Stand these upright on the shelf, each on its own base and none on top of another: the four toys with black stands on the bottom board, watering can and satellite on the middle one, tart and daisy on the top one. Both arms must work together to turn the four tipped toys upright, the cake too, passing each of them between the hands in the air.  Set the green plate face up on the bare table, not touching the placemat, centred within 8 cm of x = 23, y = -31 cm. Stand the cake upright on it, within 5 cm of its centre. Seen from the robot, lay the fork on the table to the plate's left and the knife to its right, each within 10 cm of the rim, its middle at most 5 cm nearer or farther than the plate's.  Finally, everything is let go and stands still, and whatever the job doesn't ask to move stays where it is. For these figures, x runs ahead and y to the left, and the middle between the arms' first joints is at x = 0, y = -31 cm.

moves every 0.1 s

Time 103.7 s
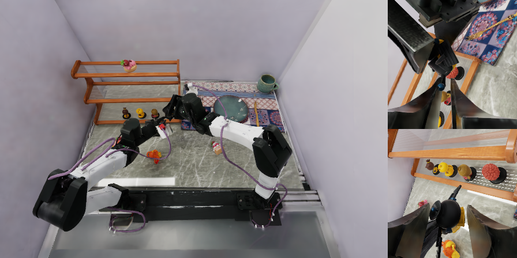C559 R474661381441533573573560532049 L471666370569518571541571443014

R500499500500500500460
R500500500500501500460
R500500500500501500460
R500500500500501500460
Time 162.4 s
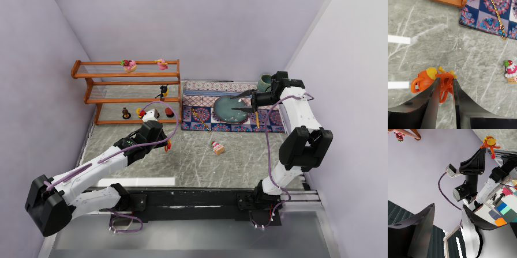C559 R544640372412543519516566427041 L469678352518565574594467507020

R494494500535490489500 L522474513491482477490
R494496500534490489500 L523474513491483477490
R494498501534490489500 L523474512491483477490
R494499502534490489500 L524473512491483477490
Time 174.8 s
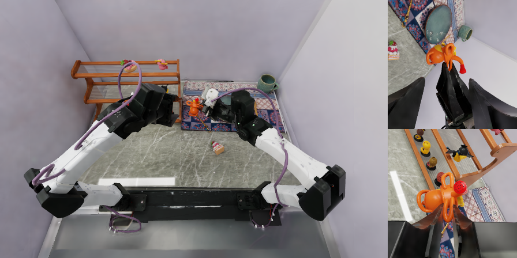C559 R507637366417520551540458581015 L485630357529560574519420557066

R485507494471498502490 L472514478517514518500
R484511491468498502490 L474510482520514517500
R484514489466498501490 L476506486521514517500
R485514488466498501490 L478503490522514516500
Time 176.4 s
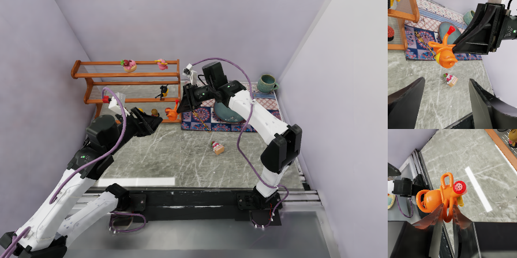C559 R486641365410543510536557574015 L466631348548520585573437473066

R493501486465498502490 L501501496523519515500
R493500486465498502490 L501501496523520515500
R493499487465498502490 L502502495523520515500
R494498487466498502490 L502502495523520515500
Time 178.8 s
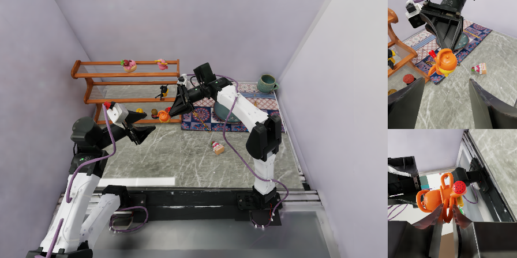C559 R478641361408533480530594515015 L463629344580500561561501420066

hold
L504503503
L509505507
L516509512500501500500
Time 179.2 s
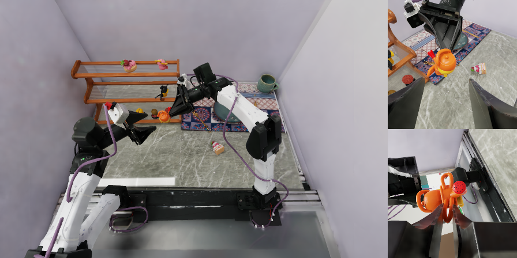C559 R478641361408533480530594516015 L464630345580500560560501420066

L519510516
L517510518
L510505515501498500500
L507500513502497499500
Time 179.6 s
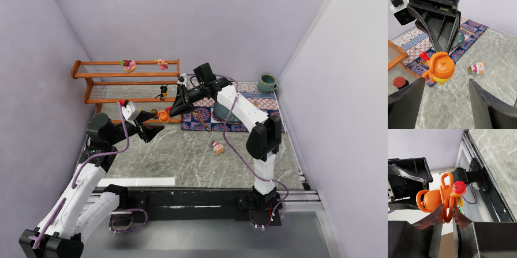C559 R478641361408533480530594516015 L471635349582503557557498418066

L507499511502497499500
L508498509503498499500
L509500509
L507501509
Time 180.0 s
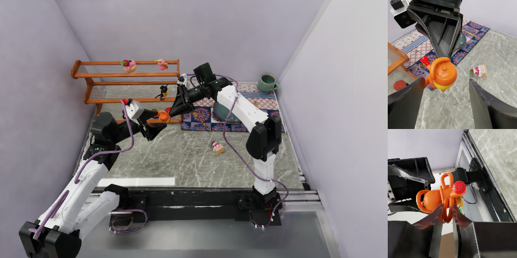C559 R478641361408533480530594516015 L473636351582502557557500418066

L507501509
L507501508
L505500507
L503500505
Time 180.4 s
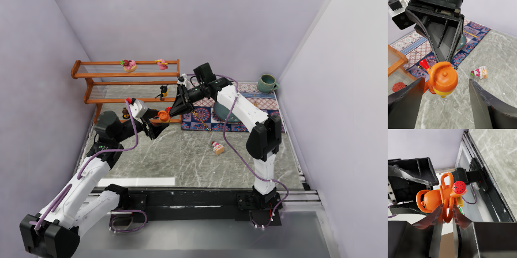C559 R478641361408533480530594516015 L475637353582502557557500418066

L501499504
L501498502
L501499502
L501499502
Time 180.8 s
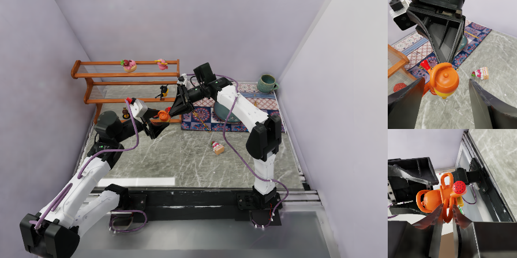C559 R478641361408533480530594516015 L475636353581501558558500419066

L501499501
hold
hold
hold
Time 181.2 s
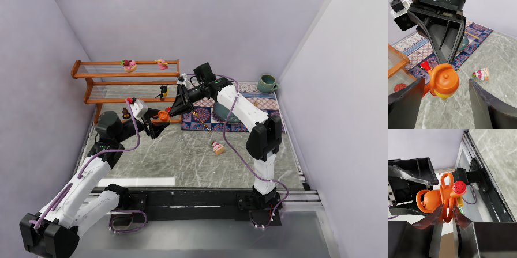C559 R478641361408533480530594516015 L475636354581501559559500419066

hold
hold
L501500499
L501500499499500500460
L501500499499500500460
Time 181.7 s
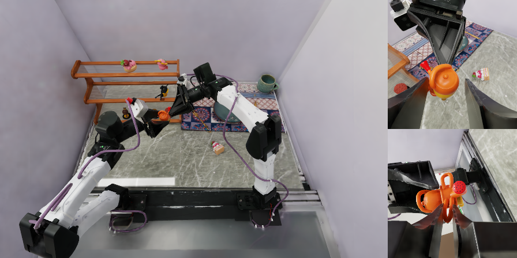C559 R478641361408533480530594516015 L475636354581501559559500419046

L501500500499500500460
L500500499499500500463
L500500499499500500463
L500500499499500500463
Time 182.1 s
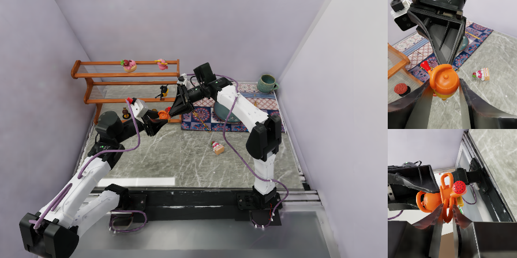C559 R478641361408533480530594516015 L475636354581501559559500419038

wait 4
R500500500500500500527
R500500501500500500527
R500500500500500500524
L500496500
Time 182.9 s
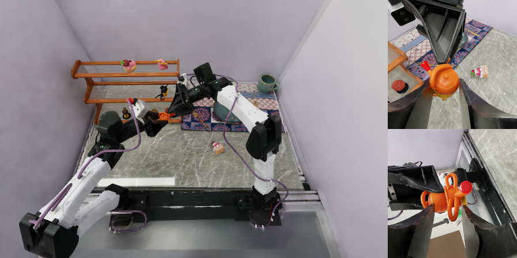C559 R478641361408533480530594516041 L475638353581504559559498419038

L500493501503500499490
L500493501503500499490
L500493501503500499490
R503499502 L500493501503500499490
R506498504 L500493501503500499490
R513495509 L500494501
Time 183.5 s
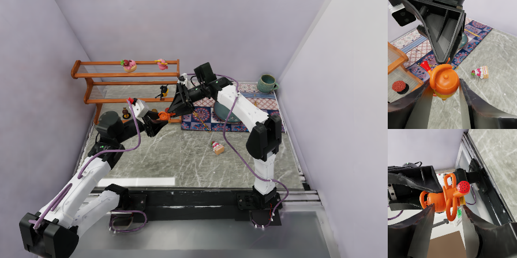C559 R479641362408533481530594516041 L475637353581503559559499419038

R519492512 L500495501
R526489516 L497498505501498500490
R532489515497498500500 L494500509500495500490
R529492510496497500500 L487503518499490501490
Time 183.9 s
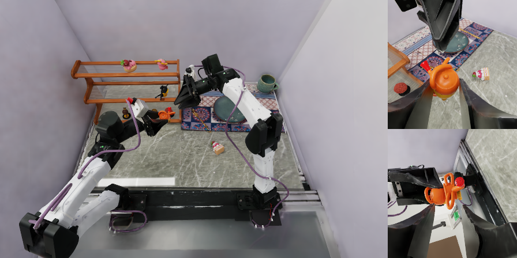C559 R486637370407534485531593520041 L475637354580502560560500420038

R525495503494496500500 L481505527498486501490
R514498494494495500500 L474508537497481502490
R506499489494495500500 L470509543496477502490
R502500488494495500500 L474506536497480502490
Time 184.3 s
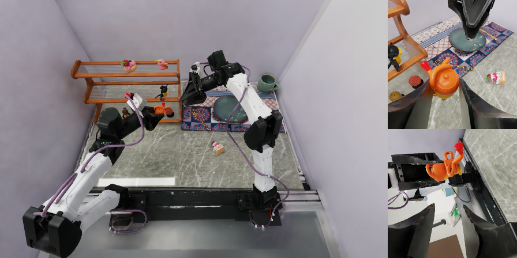C559 R491637372408535484532593518041 L469639363569505572572498431038

R501498490495496501500 L473505537498479502490
R500498491496496502500 L471505538498479502490
R500498491496496502500 L473504536499480502490
R500499493497497502500 L470506538498479502490
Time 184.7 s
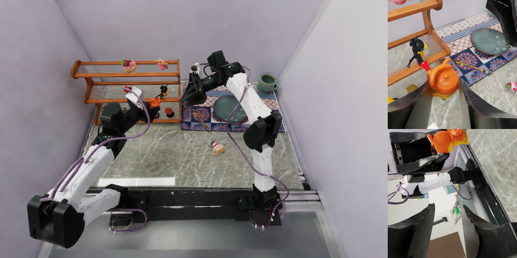C559 R491636371408534482531594517041 L462642373555509583583498445038

R499499495497498501500 L469505538498478502490
R499500498 L471503535499480502490
L469503536499478502490
L468504537499478502490
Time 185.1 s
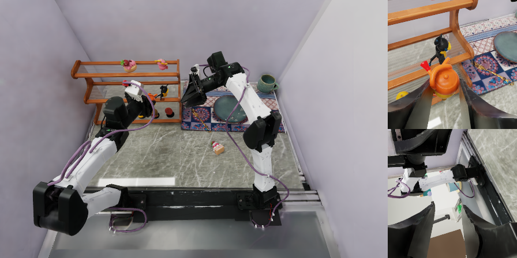C559 R491636370408533480530594515041 L455644383539512591592498461038

L470502534499480502490
L469504537499479502490
L469506538499479502490
L474504532500482501490
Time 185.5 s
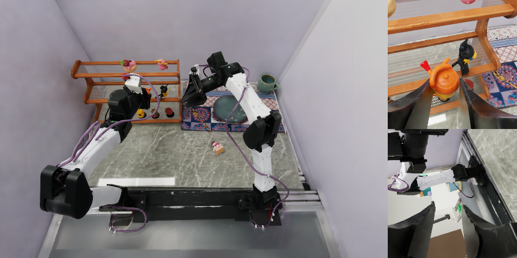C559 R491636370408533480530594515041 L448646394522515596598500478038

L476507534500484501490
L479508533500487501490
L483504530501490501490
L486506527501493500490
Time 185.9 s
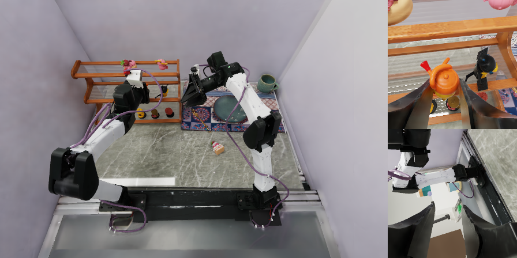C559 R491636370408533480530594515041 L444650403511517598599501489038

L489505522501495500490
L492503522502497500490
L493504520
L494504517
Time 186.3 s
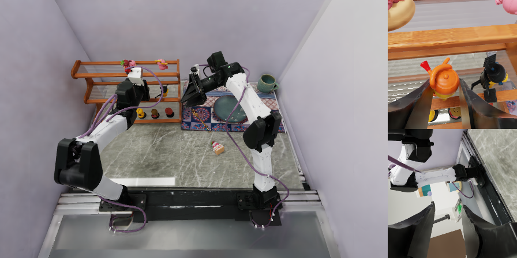C559 R491636370408533480530594515041 L443652409509517598600501491038

L495501511
L495500510
L496499510
L496501511
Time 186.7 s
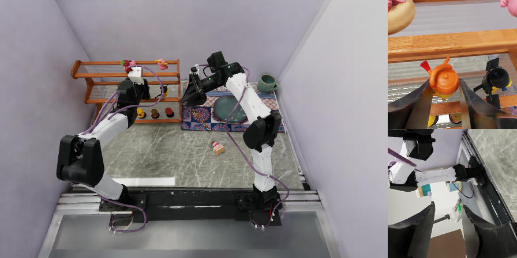C559 R491636370408533480530594515041 L442652411508516598600501492038

L496504512
L495505511
L495503508
L496500506
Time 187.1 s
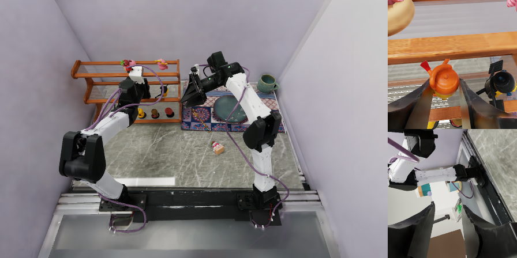C559 R491636370408533480530594515041 L442654414507517598600501492038

L497499504
L497498504
L497499503
L497500503
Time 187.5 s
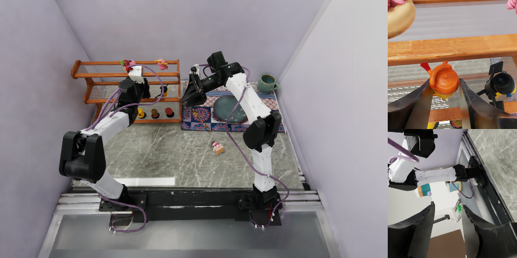C559 R491636370408533480530594515041 L442654414507516598600501492038

L497500503
L497501502
hold
hold
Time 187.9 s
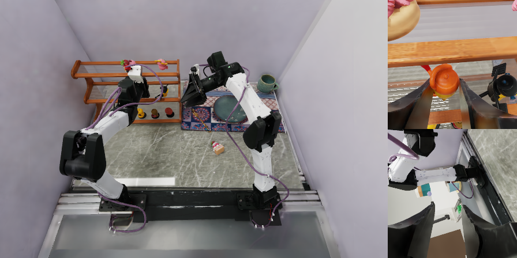C559 R491636370408533480530594515041 L441654415506516599600501493038

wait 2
L501505500
L501510501
L501511501
L501515500
L501517498
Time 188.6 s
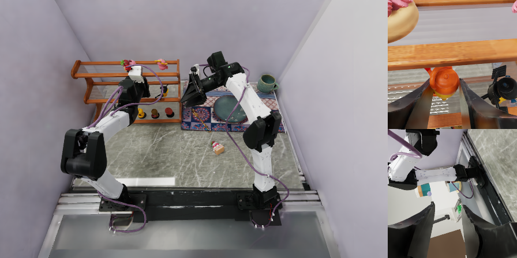C559 R491636370408533480530594515041 L441654416507514599600501493038

L500518497
L500522496
L500523495496500500490
L500525495496500500490
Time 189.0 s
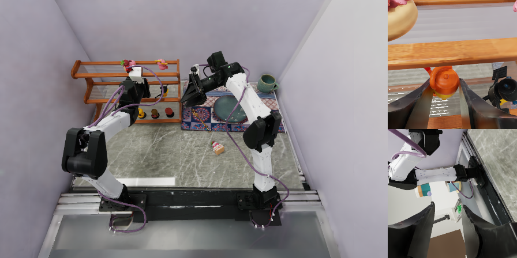C559 R491636370408533480530594515041 L441655416507513599600500493038

L500524495496500500490
L500522494496500501490
L500520494496500501490
L500518494496500501490
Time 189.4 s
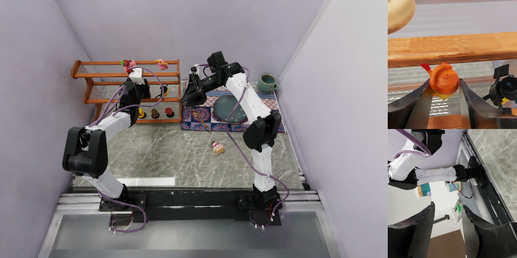C559 R491636370408533480530594515041 L441657416507513599600501493038

L500517494496500500490
L500517494496500500490
L500517494496500500490
L500515495497500501490
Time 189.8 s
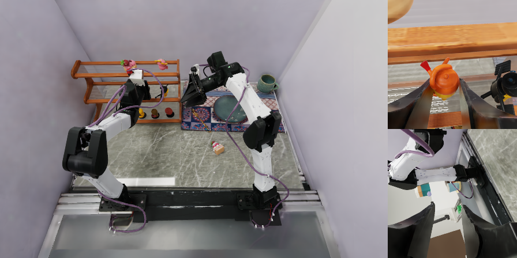C559 R491636370408533480530594515041 L441659415507515599600501493038

L500509497
L500504499
hold
hold
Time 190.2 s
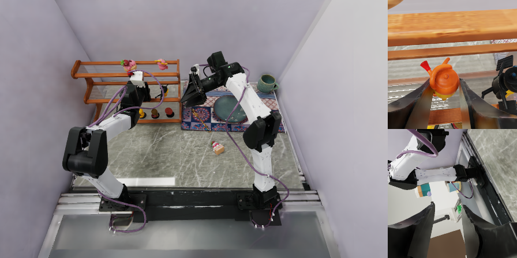C559 R491636370408533480530594515041 L441661415507516599600501493038

hold
hold
hold
L501501500499500500540
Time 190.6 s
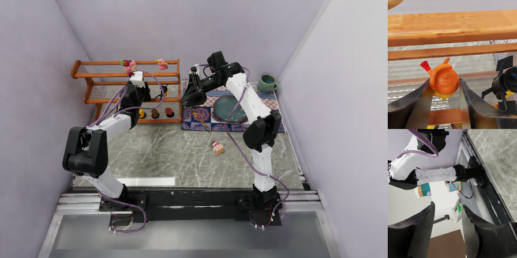C559 R491636370408533480530594515041 L441661415507515599600501493038

L501500500499500500540
L500500500499500500538
hold
hold
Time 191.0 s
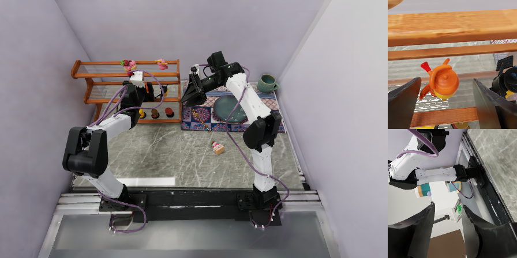C559 R491636370408533480530594515041 L441661415507515599600501493077

hold
hold
R506508496501499496536 L500497498
R513517493503498492536 L500494495
R521528487504496487525 L500489492
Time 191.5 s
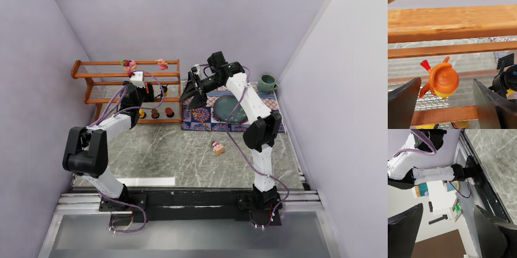C559 R492637369409536480533593518076 L441662415507517598600501493077

R527538483503495483500 L499484488
R531543482503494481500 L499478486
R534546481503494480500 L498476481
R537547479503494479500 L498481477
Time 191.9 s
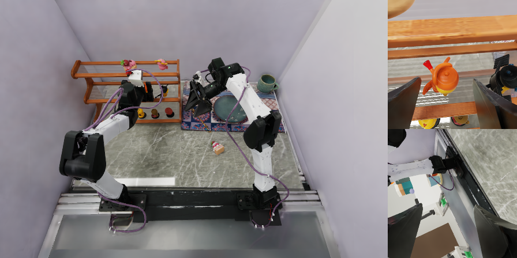C559 R499649366417551478546586523077 L440657412507516598600501493077

R538543477503494479500 L498489475
R539535476506494480500 L498493474
R539530477508493481500 L499494474
R538530477507493481500 L499493474
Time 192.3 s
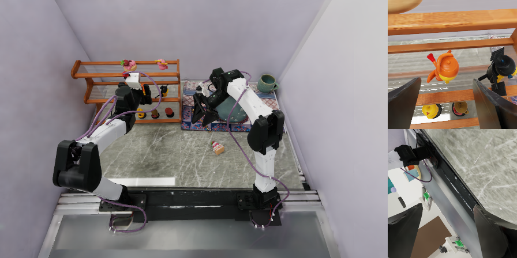C559 R506660361428565476559576528077 L439655406507516598600501493077

R538533479507493481500 L500493477
R538536479506493479500 L499494480
R535533482506493481500 L499497484
R534532483507493480500 L499500488
